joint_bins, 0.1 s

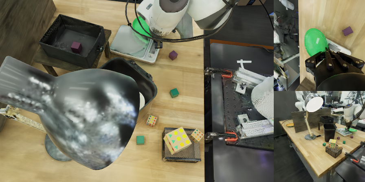R joints -21 20 -6 -140 -81 162 39, 427 -233 65, 8 -44 -89, -17 88 -45, 3. Camera 439 331 691, 4 -44 -90, -99 -13 2

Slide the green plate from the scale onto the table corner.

126 130 125 128 128 127 133 0
